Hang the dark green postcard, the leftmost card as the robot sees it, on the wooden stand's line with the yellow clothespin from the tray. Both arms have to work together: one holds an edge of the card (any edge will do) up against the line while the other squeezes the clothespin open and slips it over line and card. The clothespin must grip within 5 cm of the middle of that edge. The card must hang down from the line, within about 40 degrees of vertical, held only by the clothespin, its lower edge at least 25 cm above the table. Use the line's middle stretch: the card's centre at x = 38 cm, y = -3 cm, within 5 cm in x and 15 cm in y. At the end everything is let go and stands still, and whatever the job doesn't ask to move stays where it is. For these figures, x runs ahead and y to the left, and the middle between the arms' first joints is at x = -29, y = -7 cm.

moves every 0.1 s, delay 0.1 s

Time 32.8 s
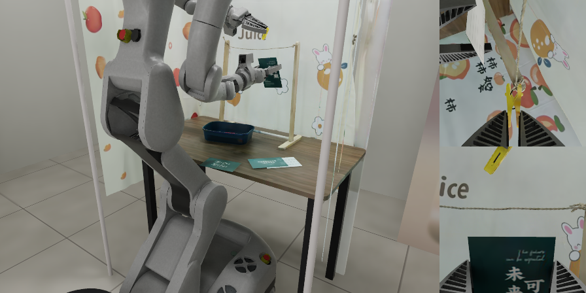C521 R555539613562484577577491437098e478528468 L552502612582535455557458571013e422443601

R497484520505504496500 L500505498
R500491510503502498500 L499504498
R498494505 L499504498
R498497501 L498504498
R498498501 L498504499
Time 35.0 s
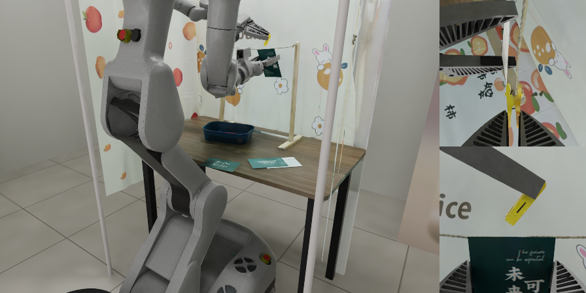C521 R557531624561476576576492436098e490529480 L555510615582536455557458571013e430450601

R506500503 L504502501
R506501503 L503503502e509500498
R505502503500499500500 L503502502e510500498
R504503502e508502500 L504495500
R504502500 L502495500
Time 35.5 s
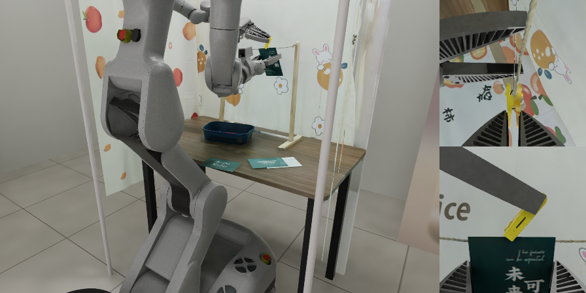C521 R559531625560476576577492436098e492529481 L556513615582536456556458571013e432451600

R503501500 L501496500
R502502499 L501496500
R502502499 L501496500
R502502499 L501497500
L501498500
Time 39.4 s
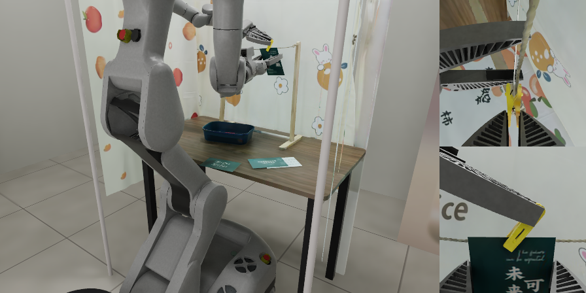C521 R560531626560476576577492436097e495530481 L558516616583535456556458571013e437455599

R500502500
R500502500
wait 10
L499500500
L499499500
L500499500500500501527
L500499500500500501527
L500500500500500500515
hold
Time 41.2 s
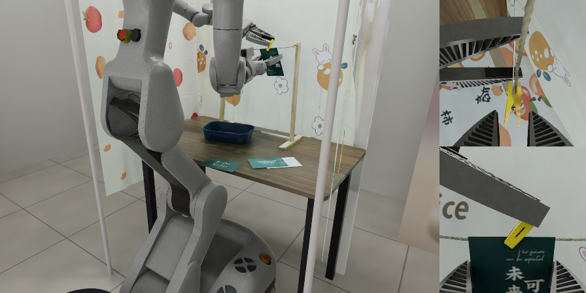C521 R560531626560476576577492436097e495530481 L558515616582535456556458571038e437454599

hold
hold
hold
R500501500500500500514 L495495501500500500512
R500501500500500500513 L491490502500500500512
R499500499500500500517 L483481505500500500516
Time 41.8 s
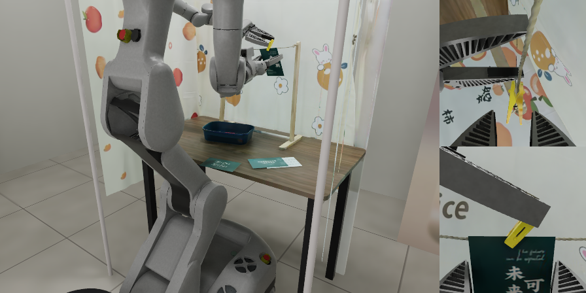C521 R560531626560476576577492436108e495530481 L556514616582535455556458571048e434453599

R498500497500500500511 L477475507500499500512
R498501497500500500506 L481478507500499500506
R491501490 L481477508
R484500483 L477477507
R482501481 L477477508
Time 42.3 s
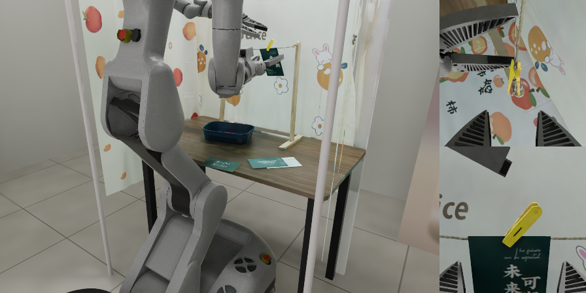C521 R557531622561476576577492436118e493530477 L545503618583535456556458571059e424445601

R487502486 L483483506
R488501487 L488489504
R488499487 L491492503e496491499
R489499488 L492493503e499491499
R490499490 L495489501
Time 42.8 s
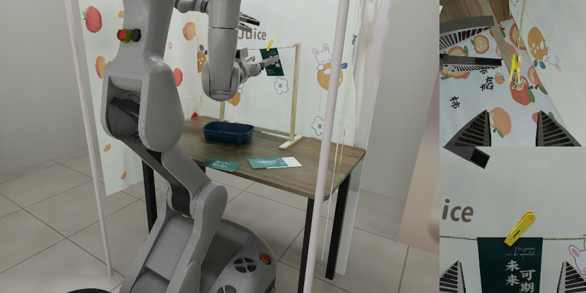C521 R552531615561477576577492436118e490532469 L539498621583536456556459572059e418441601

R491499492 L497491500
R493499494 L497493500
R494499495 L497494500
R494499496 L497494500
R494499496 L498494499
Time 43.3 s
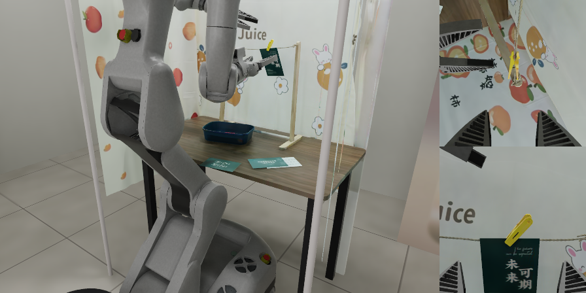C521 R549531612561477576577492436118e488532466 L537497622583536457555459572059e418438601

R494499495 L498493499e506490498
R495499496e492498497 L499494499e506491498
R497499498e493498500 L502491499
R498499500 L501495499
R498497500 L500497500
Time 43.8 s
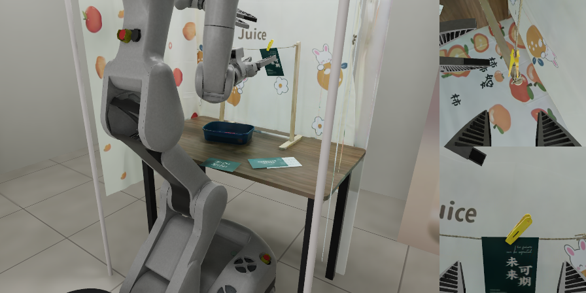C521 R548531610561477576577492436118e486532464 L536496622583535456556459572059e420436600

R499497500 L500497500
R499497500 L500497500
R499498500
hold
hold
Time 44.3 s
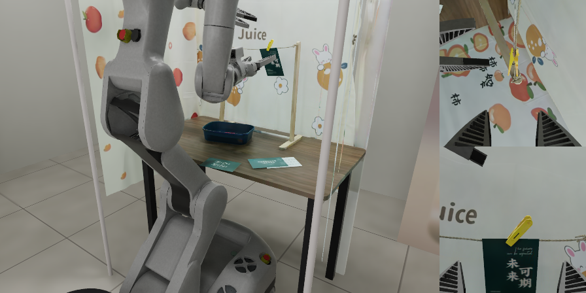C521 R548530610560477576577492436118e486532464 L536495622583535456556458572059e420435600

hold
hold
hold
hold
hold
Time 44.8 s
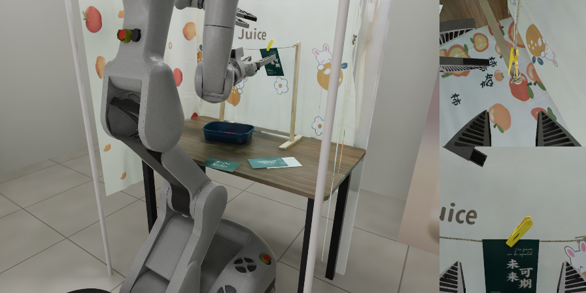C521 R548530610560476576577492436118e486532464 L536495622583535456556458572059e420435600

hold
hold
hold
hold
hold
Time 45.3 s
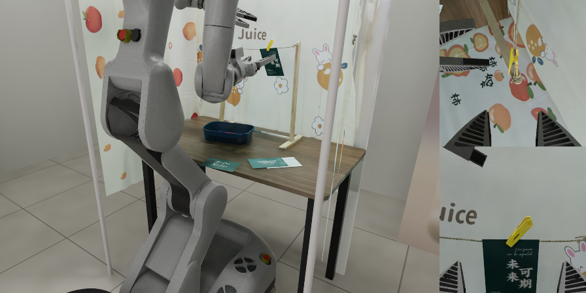C521 R548530610560476576577492436118e486532464 L536495622583535456556458572059e420435600

hold
hold
hold
hold
hold
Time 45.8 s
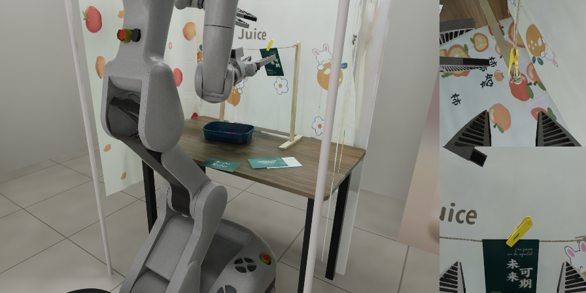C521 R548530610560476576577492436118e486532464 L536495622583535456556458572059e420435600

done
